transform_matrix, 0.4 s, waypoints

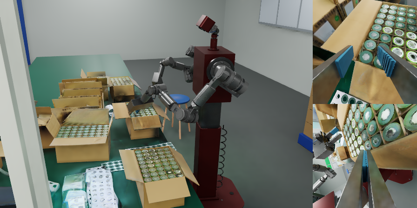R 328 -293 212, 30 69 -66, -25 -61 -76, 0. L 481 -71 189, 33 -65 -69, -89 -46 0, 45. Camera 527 1774 917, -10 -93 -34, -99 10 0
right matrix: 0.920 -0.248 0.304 0.328 -0.392 -0.607 0.691 -0.293 0.013 -0.755 -0.655 0.212; gripper: 0.000
left matrix: 0.312 -0.889 0.334 0.481 -0.611 -0.457 -0.646 -0.071 0.728 -0.002 -0.686 0.189; gripper: 0.045

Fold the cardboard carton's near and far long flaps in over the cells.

right matrix: 0.921 -0.247 0.301 0.327 -0.389 -0.606 0.693 -0.289 0.011 -0.756 -0.655 0.211
left matrix: 0.314 -0.889 0.334 0.480 -0.604 -0.458 -0.652 -0.070 0.733 0.003 -0.681 0.191
